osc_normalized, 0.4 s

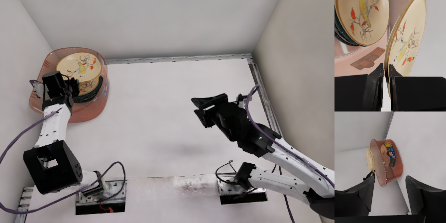R 241 -105 307, 88 29 -39, -32 -26 -91, 51. L 434 406 230, 79 30 -54, 57 -3 82, 6. Camera -133 32 940, 49 -3 -87, -6 -100 0

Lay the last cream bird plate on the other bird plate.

[0.001, -0.003, -0.003, -0.006, 0.007, 0.003, -0.15, 0.104, 0.228, -0.042, 0.007, 0.219, 0.065, 1.00]
